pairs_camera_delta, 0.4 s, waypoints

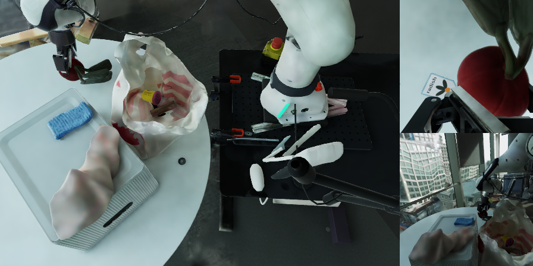R -459 -223 905, -18 66 73, 3 75 -66, 67. Camera 777, 0 -45 -89

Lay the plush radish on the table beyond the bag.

position x=-11 y=+10 z=+21 rotation rx=-0.6 ry=-1.1 rz=+1.0 grip=-40
